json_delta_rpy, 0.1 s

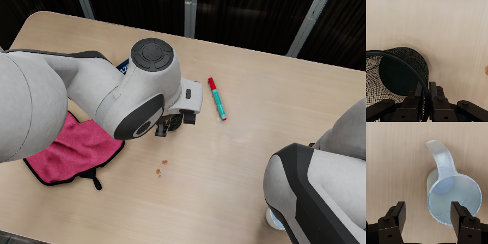R 366 -285 167, -5 0 -100, -100 0 5, 47. L 510 38 90, 10 0 -99, -99 -4 -10, 6. Camera 178 -59 822, 42 7 -91, 15 -99 0

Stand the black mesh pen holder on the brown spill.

{"left": {"position": {"x": 0.4, "y": 0.0, "z": 5.6}, "grip": 0.00}}
